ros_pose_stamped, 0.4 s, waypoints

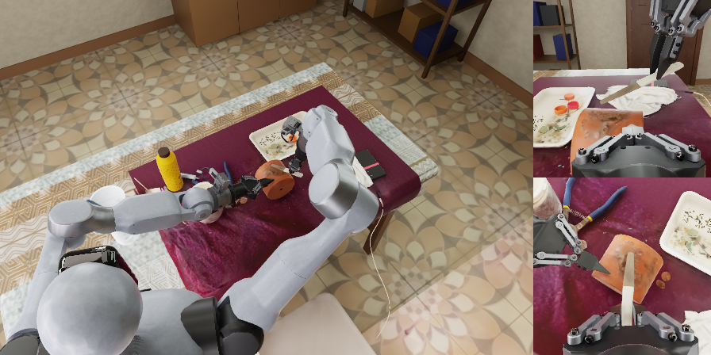R 518 -458 177, 24 16 -96, 75 -65 8, 15. L 536 -394 115, 36 -88 -32, -93 -38 0, 0. Camera -239 -227 1218, 58 -11 -81, -19 -98 0
right_pose: {position: {x: 0.5184, y: -0.4576, z: 0.1768}, orientation: {x: -0.897, y: -0.417, z: -0.145, w: 0.021}}
right_gripper: {position: 0.0150}
left_pose: {position: {x: 0.5356, y: -0.3943, z: 0.1151}, orientation: {x: 0.674, y: -0.451, z: 0.484, w: 0.327}}
left_gripper: {position: 0.0000}

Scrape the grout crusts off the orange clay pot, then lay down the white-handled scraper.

right_pose: {position: {x: 0.5078, y: -0.4709, z: 0.1739}, orientation: {x: -0.901, y: -0.405, z: -0.155, w: 0.030}}
right_gripper: {position: 0.0000}
left_pose: {position: {x: 0.5321, y: -0.3864, z: 0.1216}, orientation: {x: 0.678, y: -0.453, z: 0.480, w: 0.324}}
